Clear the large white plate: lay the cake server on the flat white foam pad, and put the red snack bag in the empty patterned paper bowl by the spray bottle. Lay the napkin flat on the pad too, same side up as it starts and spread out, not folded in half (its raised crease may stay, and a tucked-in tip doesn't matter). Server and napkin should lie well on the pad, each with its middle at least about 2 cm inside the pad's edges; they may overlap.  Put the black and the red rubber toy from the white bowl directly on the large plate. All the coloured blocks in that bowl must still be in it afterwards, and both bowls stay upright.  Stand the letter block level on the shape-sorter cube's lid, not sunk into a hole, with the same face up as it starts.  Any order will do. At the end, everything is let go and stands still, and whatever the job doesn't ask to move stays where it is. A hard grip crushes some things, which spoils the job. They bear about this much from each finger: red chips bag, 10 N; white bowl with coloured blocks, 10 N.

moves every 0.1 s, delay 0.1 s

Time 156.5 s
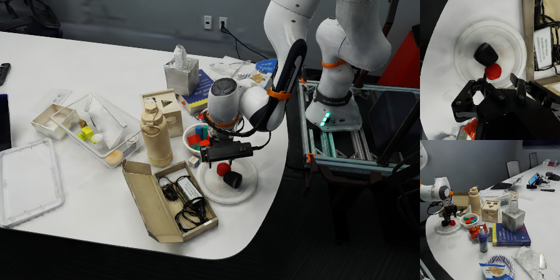C548 R508708404499600500402499482069e578558444

R500482502
R493465502502506499472
R485451502505512499472
R474455502508521498475
R465465501510527497485
R460480501512532497495
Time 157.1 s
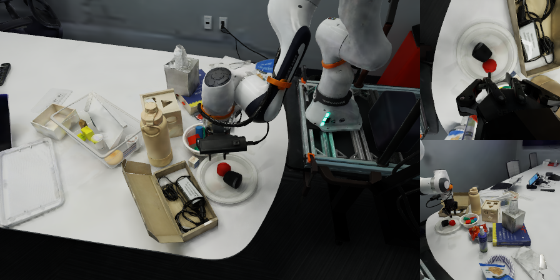C548 R505697406501600505400501496043e581556446

R455492501513534496500
R454500500514533496500
R453504498514532496500
R456507497513528497500
R460508496511525497500
